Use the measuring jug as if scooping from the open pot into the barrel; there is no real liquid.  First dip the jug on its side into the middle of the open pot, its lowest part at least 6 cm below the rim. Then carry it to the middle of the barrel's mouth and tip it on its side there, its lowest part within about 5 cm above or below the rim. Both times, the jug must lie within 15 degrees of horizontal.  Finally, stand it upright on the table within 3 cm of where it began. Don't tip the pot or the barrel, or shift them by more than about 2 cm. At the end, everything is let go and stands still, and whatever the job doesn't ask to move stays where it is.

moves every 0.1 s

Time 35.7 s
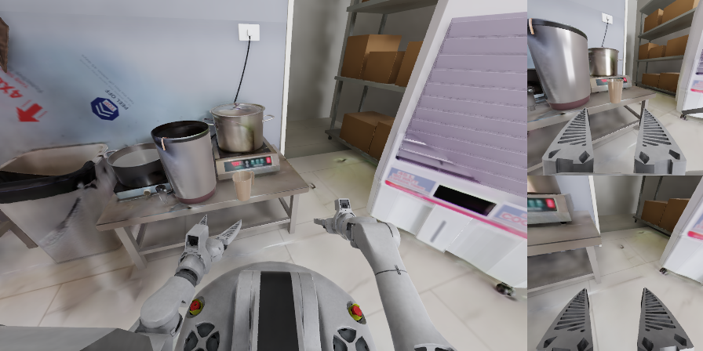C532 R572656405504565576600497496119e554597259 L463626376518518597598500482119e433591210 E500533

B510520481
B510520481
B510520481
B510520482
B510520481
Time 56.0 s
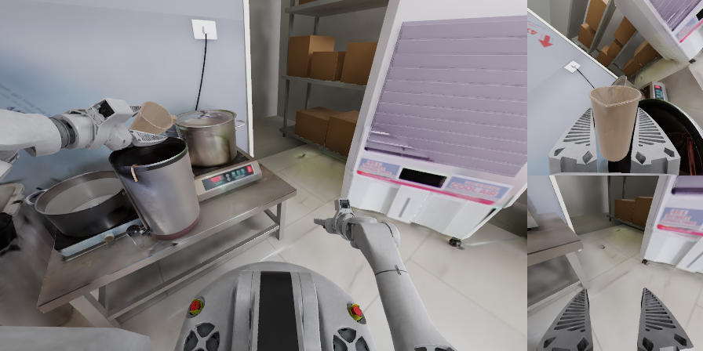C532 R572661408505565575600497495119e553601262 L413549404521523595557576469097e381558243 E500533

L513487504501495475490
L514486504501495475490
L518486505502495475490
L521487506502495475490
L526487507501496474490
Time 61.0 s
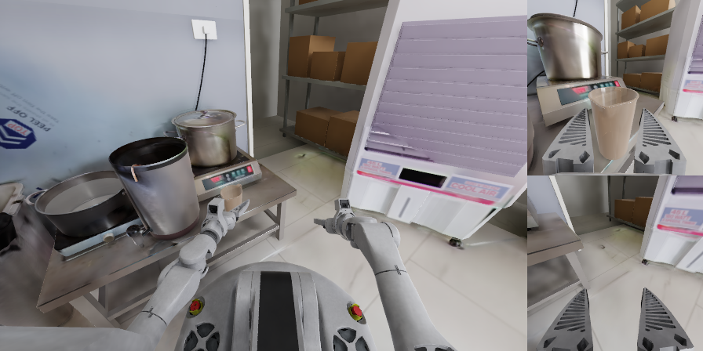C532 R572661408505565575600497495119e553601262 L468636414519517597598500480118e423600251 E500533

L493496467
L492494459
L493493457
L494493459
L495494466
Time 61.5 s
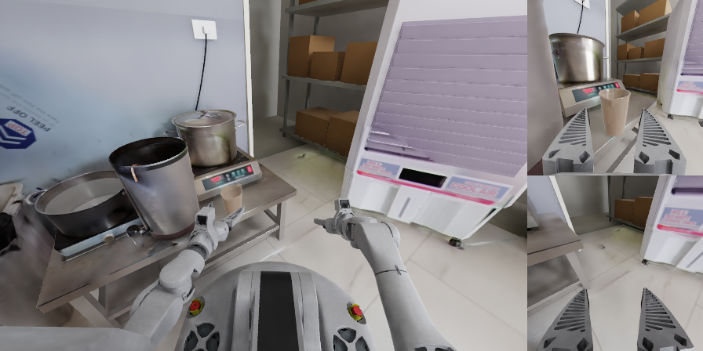C532 R572661408505565575600497495119e553601262 L464630396519517597598500481118e418597235 E500533

L495495472
L497499484
L499502493
L499502498
L499502499
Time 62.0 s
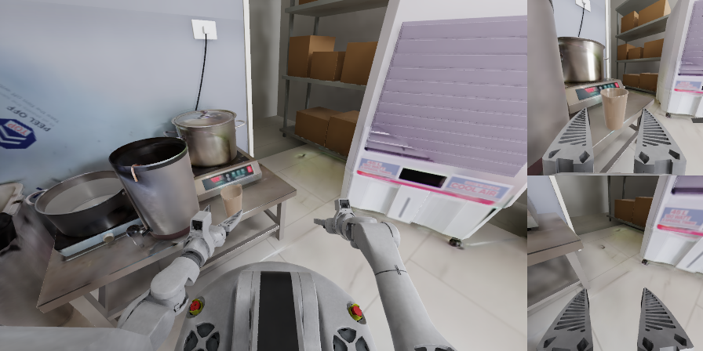C532 R572661408505565575600497495119e553601262 L463629391519517597598500481118e417595229 E500533

L499502500
L499502500
L499501499
hold
hold
hold
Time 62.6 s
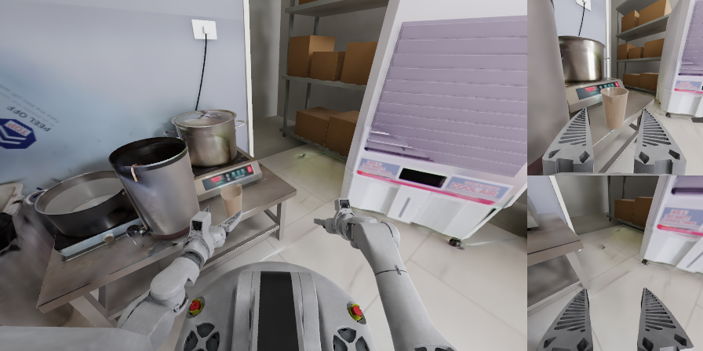C532 R572661408505565575600497495119e553601262 L463629391519518597598500481118e417595229 E500533

hold
hold
hold
hold
hold
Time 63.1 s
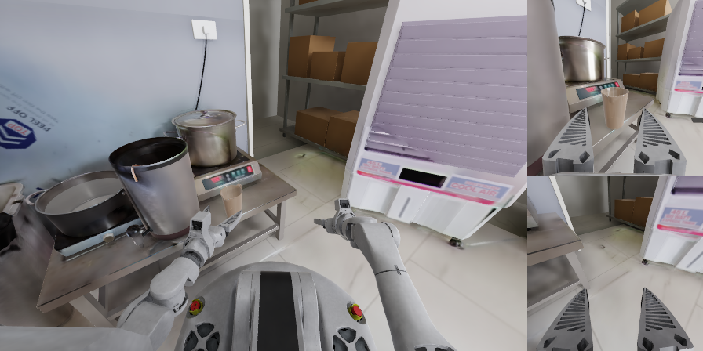C532 R572661408505565575600497495119e553601262 L463629391519518597598500481118e417595229 E500533

hold
hold
hold
hold
hold
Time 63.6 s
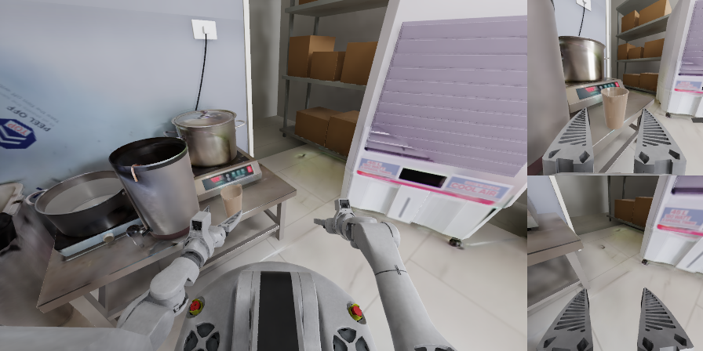C532 R572661408505565575600497495119e553601262 L463629391519518597598500481118e417595229 E500533

done
